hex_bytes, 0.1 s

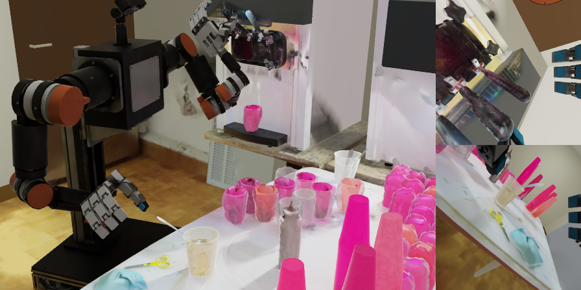R -255 724 1372, 74 62 -27, 35 -2 94, 141, tips -102 -34 150, -162 -199 128, -134 -218 125, -105 -237 123. L 29 239 2225, 50 -14 86, -86 -24 46, 114, tips -139 50 137, -140 179 140, -110 195 139, -78 206 138. Camera 862, 0 34 94, 100 0 0

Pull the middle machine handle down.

80080080080080080002A80080080080080080080080080080080080084C7F17EA7FD80B80031A9137CC84B800800800800800800800800800
